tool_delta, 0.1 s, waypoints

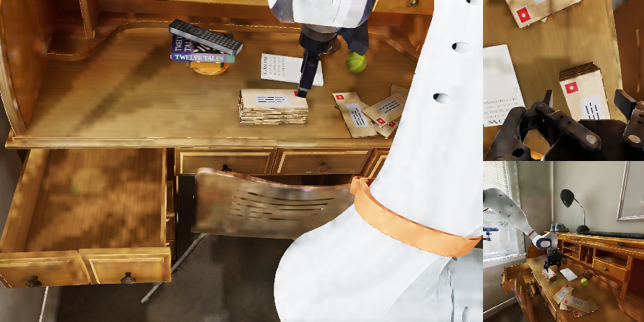R 220 618 775, 0 100 0, -20 0 -98, 87. Camera 713, 9 76 64, 99 -11 0

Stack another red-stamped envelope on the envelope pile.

R552479496498500534501
